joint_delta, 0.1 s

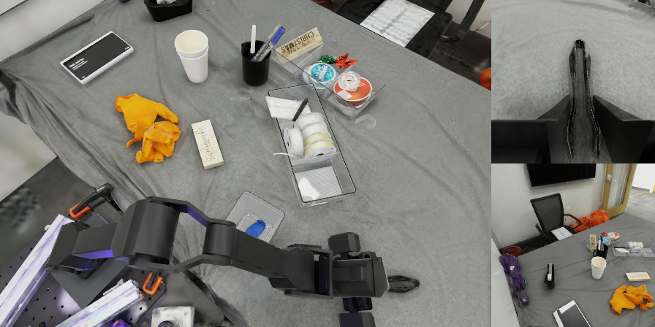R joints -57 137 85 8 -6 -5, 335 -477 21, 47 -54 -69, -75 -66 0, 27. Camera 115 -331 725, 35 29 -89, 64 -77 0

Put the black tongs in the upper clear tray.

R501500501500503498473
